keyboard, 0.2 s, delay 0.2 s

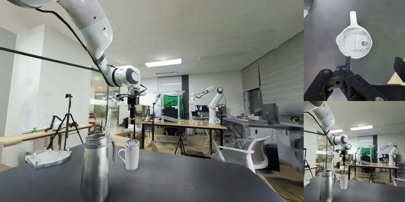R -120 89 621, 0 100 1, -12 -1 99, 68. Camera 343, 0 -8 100, 100 -1 0

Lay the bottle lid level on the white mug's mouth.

> x1
